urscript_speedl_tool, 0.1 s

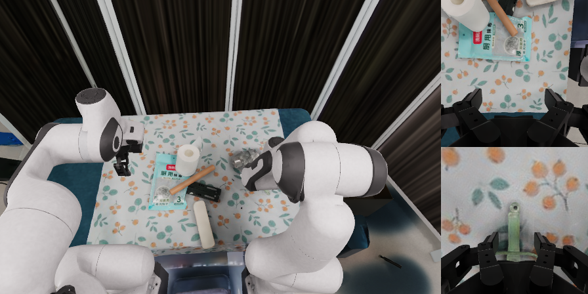R 220 1071 508, 0 100 0, -80 0 -60, 50. L -291 789 452, 1 100 2, 5 2 -100, 85. Camera 1104, 2 83 55, 100 -3 0

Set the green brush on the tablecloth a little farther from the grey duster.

speedl(in_tool([0.001, 0.000, -0.004, 0.00, 0.00, 0.00]), a=5) # right
rq_move(105) # right
speedl(in_tool([0.000, 0.000, 0.000, 0.00, 0.00, 0.00]), a=5) # left
rq_move(0) # left
